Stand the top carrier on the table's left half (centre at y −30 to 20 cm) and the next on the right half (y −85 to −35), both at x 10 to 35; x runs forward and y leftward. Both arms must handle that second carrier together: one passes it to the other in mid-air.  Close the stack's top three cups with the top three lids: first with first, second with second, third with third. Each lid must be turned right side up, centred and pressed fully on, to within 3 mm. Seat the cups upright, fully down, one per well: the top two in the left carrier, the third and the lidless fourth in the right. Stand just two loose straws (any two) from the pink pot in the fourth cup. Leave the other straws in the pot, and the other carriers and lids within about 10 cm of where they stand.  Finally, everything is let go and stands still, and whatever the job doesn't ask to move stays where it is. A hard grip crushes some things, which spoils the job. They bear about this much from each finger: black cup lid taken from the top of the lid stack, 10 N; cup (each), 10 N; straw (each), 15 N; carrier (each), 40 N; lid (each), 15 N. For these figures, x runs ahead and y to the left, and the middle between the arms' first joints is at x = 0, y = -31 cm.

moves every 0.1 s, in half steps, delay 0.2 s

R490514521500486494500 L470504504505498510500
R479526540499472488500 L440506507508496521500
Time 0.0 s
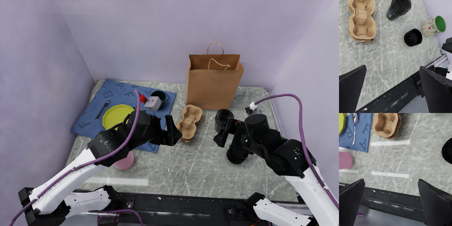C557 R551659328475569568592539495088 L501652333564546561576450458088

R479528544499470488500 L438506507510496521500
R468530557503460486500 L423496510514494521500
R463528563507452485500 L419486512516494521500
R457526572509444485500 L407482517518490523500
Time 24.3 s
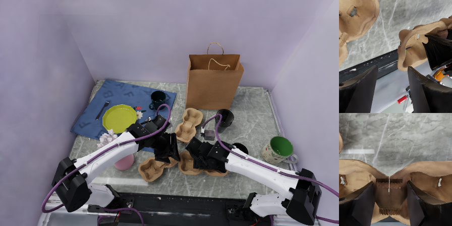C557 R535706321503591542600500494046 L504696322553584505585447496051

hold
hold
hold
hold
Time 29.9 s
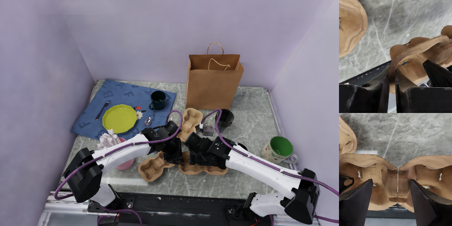C557 R533698324499590544600503496061 L513706321552585504585448493009

R563480561500490502492 L527584490503502508492
R555476566504490506492 L521584492502502506492
R550472570507488508490 L512578495500500504492
R546474573509488509495 L504572496498500506492
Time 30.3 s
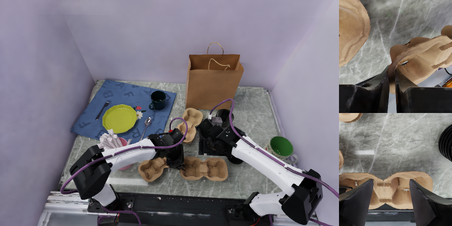C557 R544698333502591541600501493057 L515716318547588504588453492009

R544476575509488509500 L504550498
R544482577509490507500 L506530500
R544486579507490508492 L508516501
R544488579507490508492 L508514499
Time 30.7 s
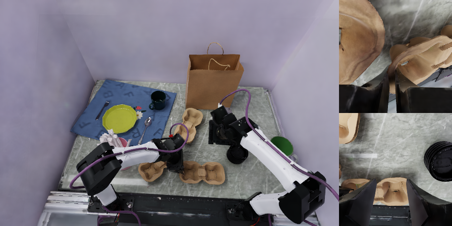C557 R554693345498590544600506493050 L514725317544590503589456493009

R544486579507490508489 L506514498500500500528
R544484579507490508494 L506514498500500500528
R544484581507490508500 L502514496500500502525
R546486581507490508500 L500512498
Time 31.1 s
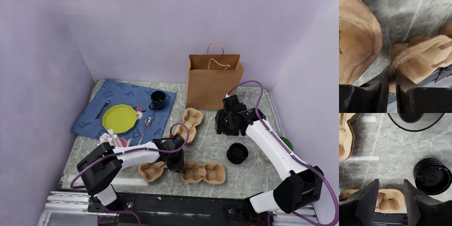C557 R561692355496589545599508492040 L515725318545589504589455492022

R546486581509490507492 L500506498
R546484581511490507492
R531488558508490505485
R531492562510492505490 L488490495498502502500
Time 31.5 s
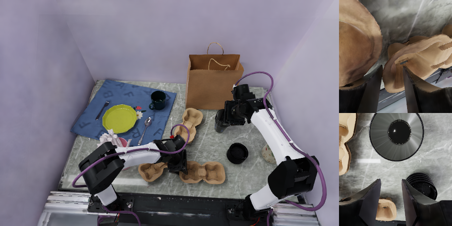C557 R569690367494589546599511492033 L516727317545589503589455492035

R533496566512494505493 L475480492496502504500
R531496564512494505500 L473478490496502504500
R539518559508498503500 L465464491496502504500
R536538549502498502500 L463452489496502504500
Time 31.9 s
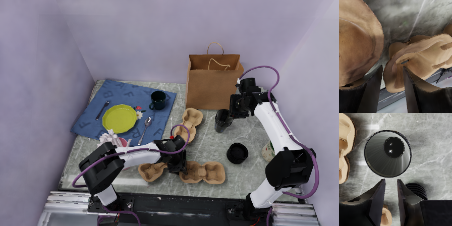C557 R574690375492587548599513493021 L515727317544590503590457493035

R525532536 L455436489496504504500
R516520527 L451424492496504502500
R507500517506494502500 L450408498
R503488516510494501500 L454396502498506498500
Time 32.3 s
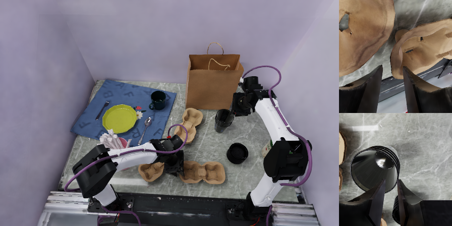C557 R579695381493588547599513490021 L510723315541591501591459493035

R503490514508494501500 L456390507498506496500
R503490514508496501500 L457392509498508496500
R503490512506496502500 L453396512496508498500
R503492508 L451398510496508498500
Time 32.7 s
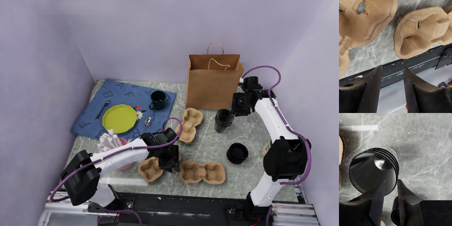C557 R580696381492588547599513492021 L505710317541591502591459494035

R502494506 L449398512498506498500
L447398510500506500500
L445400512506506500500
L443402515510508499500
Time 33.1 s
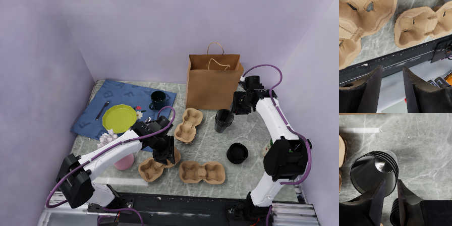C557 R580695383491587549599514494021 L499698321541591503591459494035

L437406515516506501500
L431408517520506502500
L427412520529504506500
L422416524535504507500
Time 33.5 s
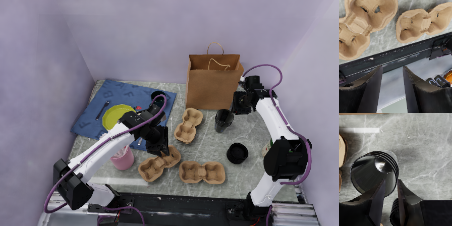C557 R580695383491587549599514494021 L493685326541591508591459491035

L418420527541502511515
L414422531545502511515
L412426531551500512511
L410428531553500512500
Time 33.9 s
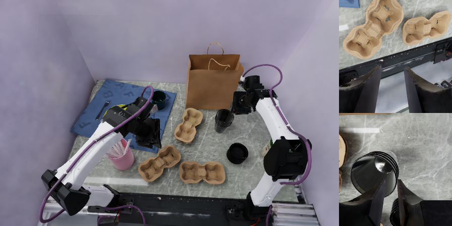C557 R580695383491586549599514494021 L483673331539589524592464485050

L410428531557500514512
L412428533557502514512
L417426537561502513509
L421424540563502513500
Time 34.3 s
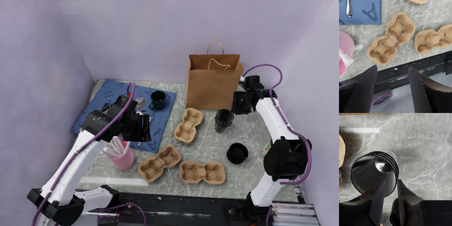C557 R580695383491586549599514494021 L472666335535584542593471479057

L423424542563502513513
L423428542561502513513
L429436542559504513510
L439440537555506512500
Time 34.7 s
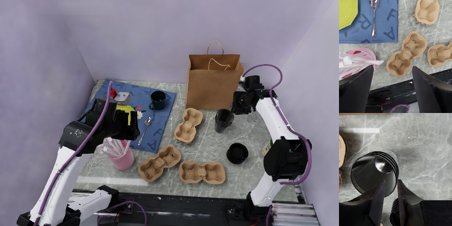C557 R580695383491586549599514494021 L461656339531570564595481474069

L456444532547510510500
L468452525539508507513
L475460518531506506513
L477470512524502504509
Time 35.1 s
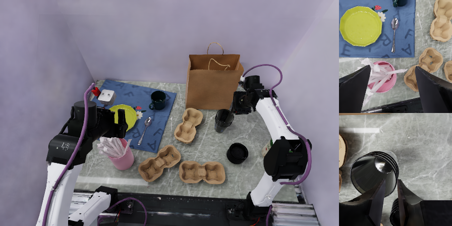C557 R580695383491586549599514494021 L449650343525556579597492475076

L481474510518502505500
L483476509516502503500
L485478507516502503500
L484478505516500503500
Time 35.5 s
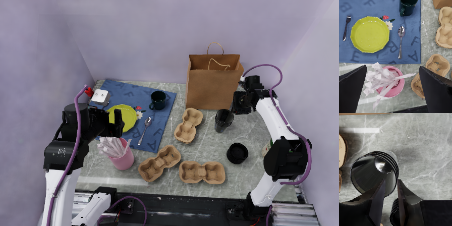C557 R580695383491586549599514494021 L445648344522550584597496476086

L484478505516500503500
L488476505514502503500
L492478505514502501500
L498480504512504501500
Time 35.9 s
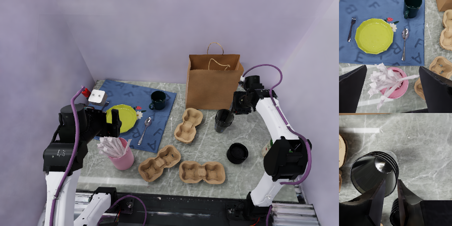C557 R580695383491586549599514494021 L442648345520548585598498479086

L502482504510506501500
L500480504510506501500
L500480504510504501500
L500482502508504501500
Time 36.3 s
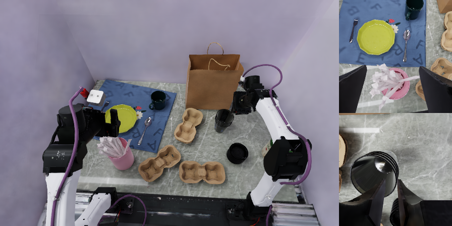C557 R580695383491587549599514494021 L442647345520547586598499479086

L504486500506504500500
L502490500
L500492500
L500494500
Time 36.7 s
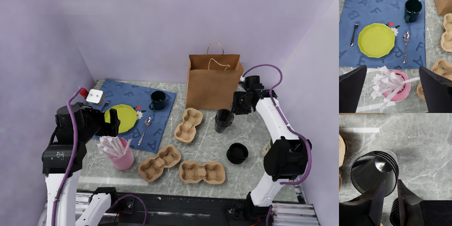C557 R580695383491587549599514494021 L442646346521544587597499477086

L500494498
L500494498
L500494498
L500496498
hold
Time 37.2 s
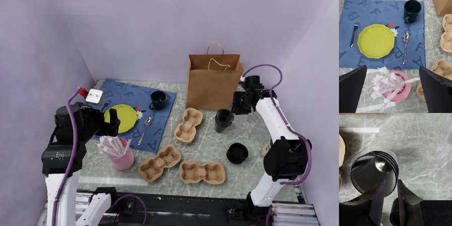C557 R580695383491587549599514494021 L442646346522544587597499476086

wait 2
R504510498502500500500
R508518493
R508522493
R506522494
